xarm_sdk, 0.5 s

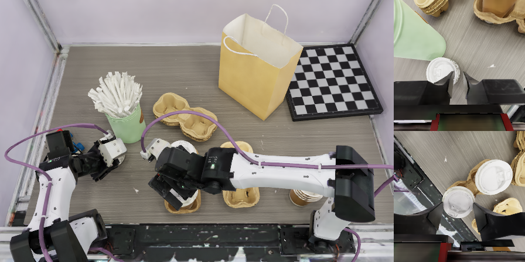R 118 76 132, 31 46 -83, 82 -57 0, 77. L 220 275 67, 51 -58 -63, -84 -49 -23, 25. Camera -176 23 951, 49 0 -87, 0 -100 -1
right.set_servo_cartesian([118.2, 75.7, 131.8, -179.9, -33.7, 55.2])
right.set_gripper_position(753)
left.set_servo_cartesian([219.7, 275.2, 67.5, -160.3, -47.6, -74.3])
left.set_gripper_position(248)

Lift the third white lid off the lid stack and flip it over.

right.set_servo_cartesian([118.5, 68.8, 133.1, -180.3, -34.1, 55.4])
right.set_gripper_position(738)
left.set_servo_cartesian([224.8, 277.2, 64.8, -158.8, -47.4, -75.3])
left.set_gripper_position(252)
